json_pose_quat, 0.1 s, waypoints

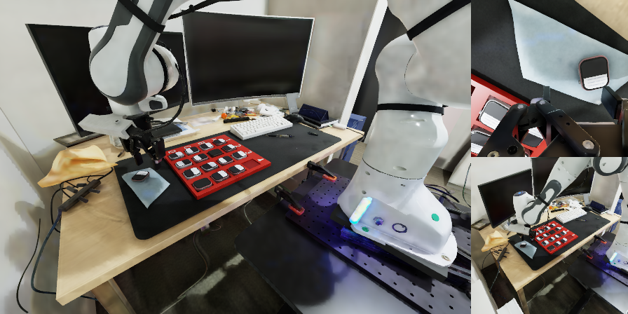R 520 338 54, 1 -1 -100, 91 42 1, 66. Camera -3 475 368, 61 -60 -52, -70 -72 1
{"arm": {"position": [0.520, 0.338, 0.054], "rotation": [0.008, 0.539, 0.842, -0.001], "gripper": 0.066}}

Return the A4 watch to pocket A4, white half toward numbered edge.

{"arm": {"position": [0.534, 0.353, 0.046], "rotation": [-0.001, 0.530, 0.848, 0.001]}}
